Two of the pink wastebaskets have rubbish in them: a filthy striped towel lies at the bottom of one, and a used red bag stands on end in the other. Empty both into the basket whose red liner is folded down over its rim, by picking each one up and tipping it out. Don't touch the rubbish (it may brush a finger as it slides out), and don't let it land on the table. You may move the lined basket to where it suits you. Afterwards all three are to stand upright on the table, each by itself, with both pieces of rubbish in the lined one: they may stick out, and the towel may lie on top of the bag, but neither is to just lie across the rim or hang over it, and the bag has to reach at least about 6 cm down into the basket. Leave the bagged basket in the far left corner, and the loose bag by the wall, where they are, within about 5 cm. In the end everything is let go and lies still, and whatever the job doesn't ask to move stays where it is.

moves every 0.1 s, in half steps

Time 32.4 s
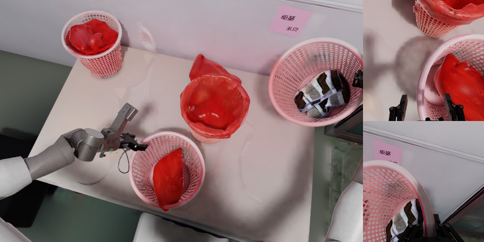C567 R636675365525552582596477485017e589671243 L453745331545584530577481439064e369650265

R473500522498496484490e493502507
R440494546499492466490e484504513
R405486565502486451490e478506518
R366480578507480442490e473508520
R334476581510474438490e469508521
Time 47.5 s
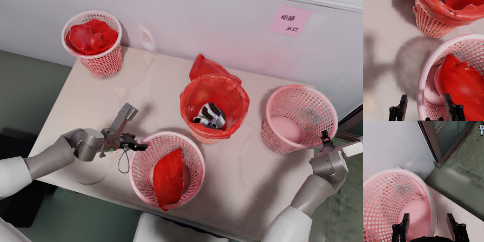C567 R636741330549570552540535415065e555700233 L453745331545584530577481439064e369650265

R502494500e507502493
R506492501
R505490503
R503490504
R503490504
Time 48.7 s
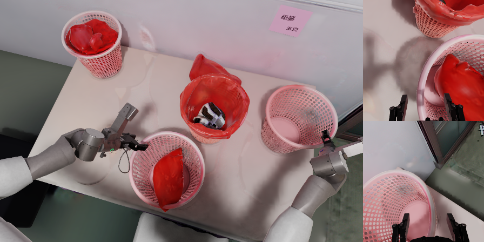C567 R637740330549569553540535416065e555700232 L454746331545584531577481439062e370650266

L503528504
L500528502
L500520500
L500518500
L500518500
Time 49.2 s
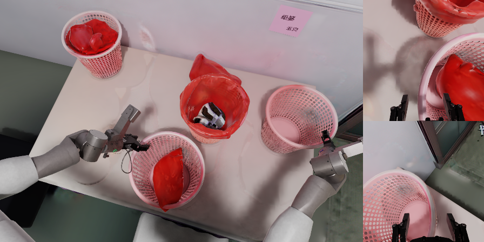C567 R637740330549569553540535416065e555700232 L454751332545584531577481439060e372652268

L498520498
L498518498
L498516500
L500514500
L500514500
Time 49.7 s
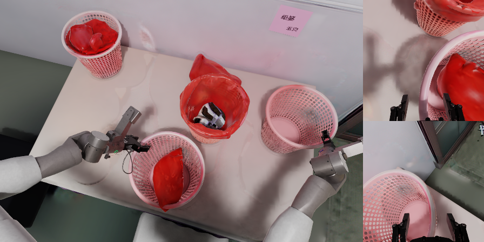C567 R637740330549569553540535416065e555700232 L455754332545584531577481439060e373654268

L500512498
L498512498
L498512498
L498510498
L500510498498500500475
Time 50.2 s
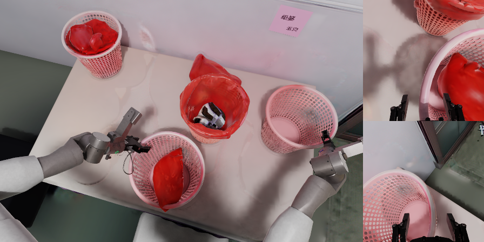C567 R637740330549569553540535416065e555700232 L455756332545584531577481439060e373655269

L500512500500500500475
L498512500500500500485
L498512498
L498512500
L500512498
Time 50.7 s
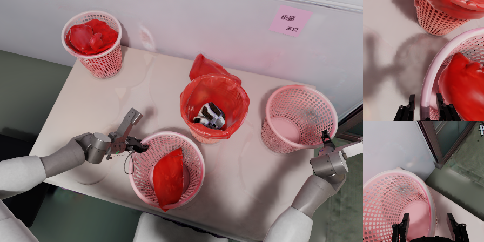C567 R637740330549569553540535416065e555700232 L455758333545584531577481439036e374656270

L498510498
L498506498500500500463
L498504498500500500463
L498504498498500500477
L498502498498500502483
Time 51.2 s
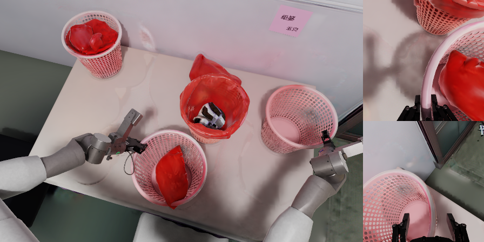C567 R637740330549569553540535416065e555700232 L455759332545584530577481439018e375656270

L498502500500498502483
L500502500500498500483
hold
hold
hold
hold
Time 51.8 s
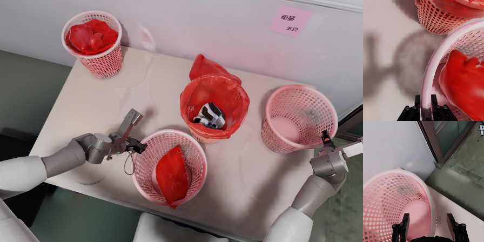C567 R637740330549569553540535416065e555700232 L455759333544584531577481439018e374656270

L499456504512502510490
L495412509525504520490
L501380522534504521490
L506372525531504519490
L505374530529504520490
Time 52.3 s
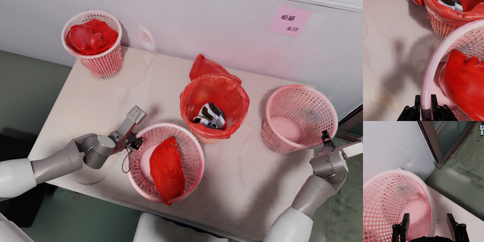C567 R637740330549569553540535416065e555700232 L452738335529584547577509437018e371650267

L502374536529504518490
L499376543529506516490
L496376549529506516490
L491378556529506516490
L489380558526506514490
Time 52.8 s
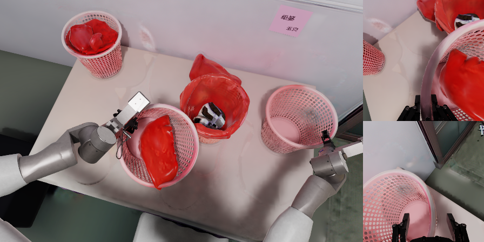C567 R637740330549569553540535416065e555700232 L450711345518576563570535438018e370645266

L483384561526504514490
L484384563526504514490
L480386568526506512490
L479388570526506512490
L483428545515500508490
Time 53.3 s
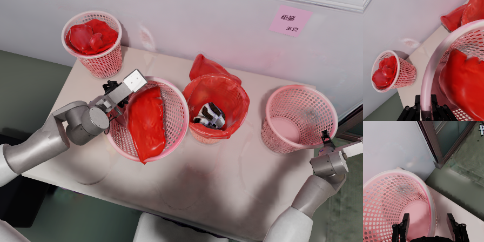C567 R637740330549569553540535416065e555700232 L445686360513564575561555443018e370641267

L493468519506498501490
L503490504
L499490504
L499488506
L499488506
L499492504
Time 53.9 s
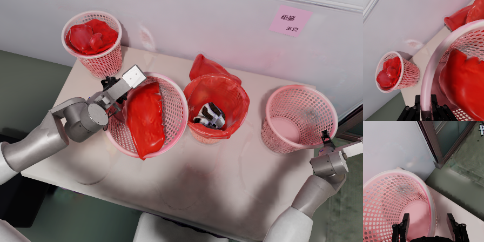C567 R637740330549569553540535416065e555700232 L445684361513564576561555443018e370640267

L498494502
L498496502
hold
hold
hold
L504498510502500502490e503502506
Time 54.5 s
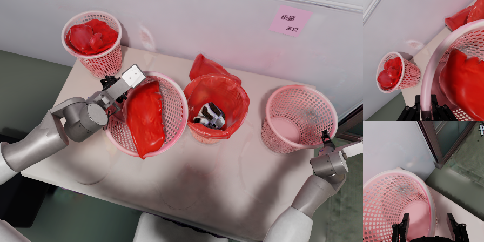C567 R637740330549569553540535416065e555700232 L445684361513563577561556444018e370640267

L513492532509502503490e516504522
L530486562515502506490e533510543
L548482588522502509490e552516563
L569478603526504512490e570522574
L588474608530506513490e587526577
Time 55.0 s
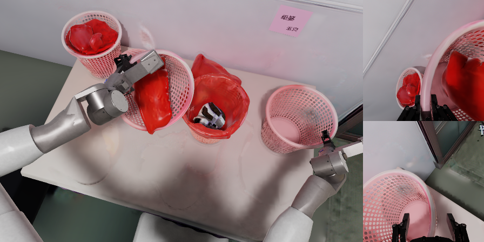C567 R637740330549569553540535416065e555700232 L456677382510547588554571456018e383644281

L607478603532508513490e603532575
L621480590533508515490e616536569
L633484572531508515490e624538557
L640486553529508516490e626538543
L639488535526510514490e622536530
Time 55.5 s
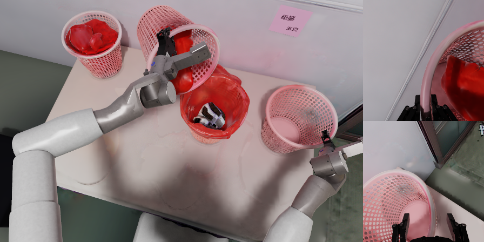C567 R637740330549569553540535416065e555700232 L488669402512519597540589478018e411652295

L628494518524510512490e610532515
L608498505520506511490e594526506
L583500497514504510490e571520501
L550500496509504507490e542512499
L520504499e516504500
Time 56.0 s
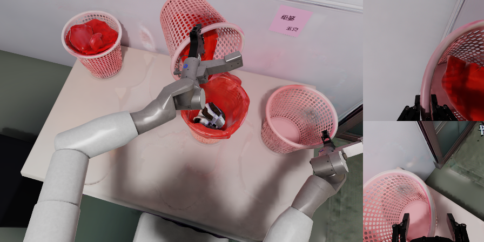C567 R637740330549569553540535416065e555700232 L509667403516506598532594489018e429657297

L502504500
hold
hold
hold
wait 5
L507502491509498503490
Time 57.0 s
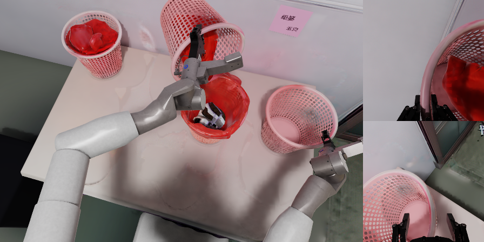C567 R637740330549569553540535416065e555700232 L509667402516505599532594491018e430658297

L513504482517498503490
L523514476517498505490
L515516481511498506490
L516514483513500506490
L518512485515500508490
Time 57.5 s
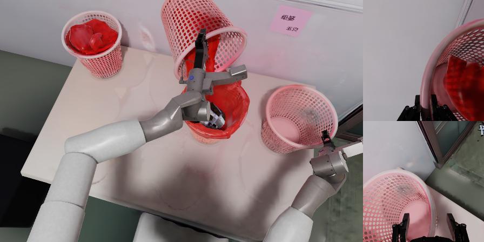C567 R637740330549569553540535416065e555700232 L512667398514492599528596504018e433662295

L522518482515500508490
L522518482515500508490
L517516479513500506490
L514512475509500507490
L512510474509500505490
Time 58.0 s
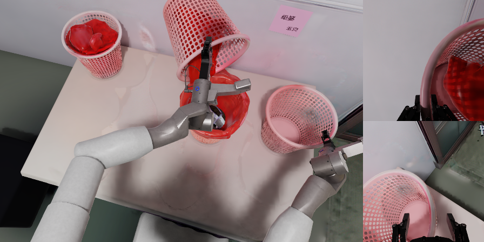C567 R637740330549569553540535416065e555700232 L517670393515480597522596517018e438667293

L514508472511500504490
L514510474509500505490
L511510478507500505490
L509508480507500505490
L509508482507500503490
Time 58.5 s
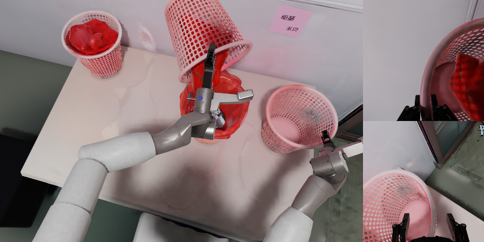C567 R637740330549569553540535416065e555700232 L519671387516473595519595524018e439670292

L509508482507500503490
L508508485507500503490
L506508487505500503490
L506508489505500503490
L504508489
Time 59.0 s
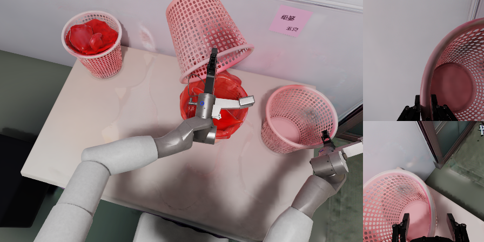C567 R637740330549569553540535416065e555700232 L521672384516468593517594529018e441671290

L504508489505500503490
L504506489
L505506491502500502490
L505506491504500501490
L507506491
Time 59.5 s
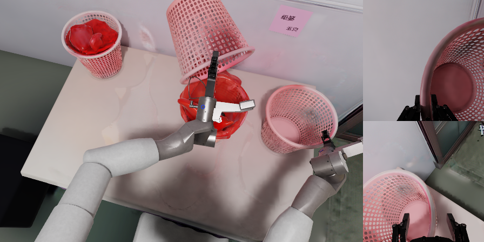C567 R637740330549569553540535416065e555700232 L522672381517465592516593532018e442673290

L505506491502500502490
L505504491503500504490
L505506491505500503490
L506506489
L505506491502502502490
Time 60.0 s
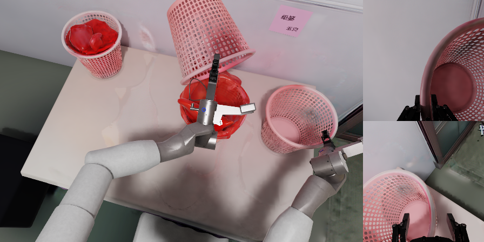C567 R637740330549569553540535416065e555700232 L522673380517463591514593535018e442674289

L505506491
L503504493
L503504495
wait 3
L500500500e504502497
L493498505499496496490e504504497
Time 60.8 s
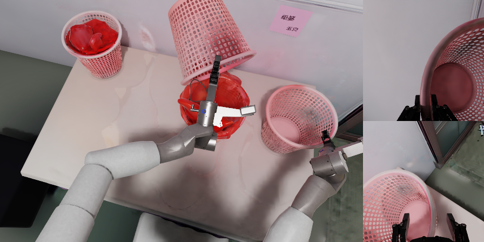C567 R637740330549569553540535416065e555700232 L523673379518462591514592535018e442674288

L480496515494492489490e504504497
L471492521489490483490e501506496
L460488527486488478490e499508496
L450490532484486472490e499510494
L439494538481484469490e499510494
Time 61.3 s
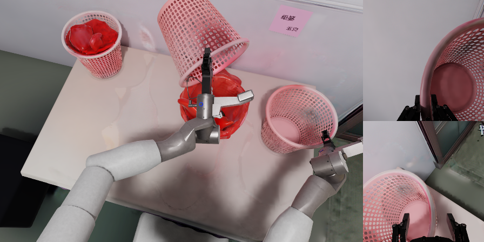C567 R637740330549569553540535416065e555700232 L513671385502470596528592528018e443676287

L429498539478482463490e499512492
L421500539478480461490e501514492
L411508540477478457490e500514490
L403516539474476453490e500514490
L394524535474476451490e498516488
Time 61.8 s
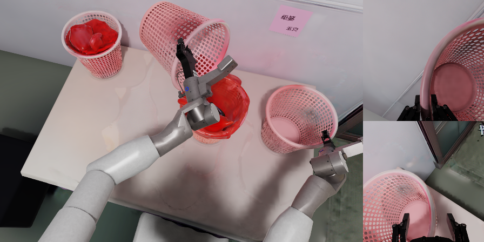C567 R637740330549569553540535416065e555700232 L491673395477495597556581518018e443679285

L390532531476474451490e498518488
L383546526474474449490e498516488
L380556521474472447490e496518486
L379562515476472447490e498518486
L380568507478472447490e498518486
